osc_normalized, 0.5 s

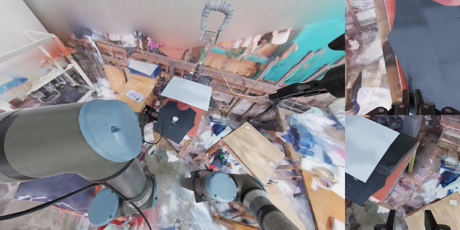R 249 -412 526, 48 -2 -88, -1 -100 2, 39. L 499 53 41, 47 -39 -79, -64 -77 0, 10. Camera 53 5 747, 55 -12 -83, -12 -99 7

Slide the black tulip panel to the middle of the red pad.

[0.000, 0.000, 0.000, 0.000, 0.000, 0.000, 0.09, -0.002, -0.003, 0.000, 0.000, 0.000, 0.000, 1.00]
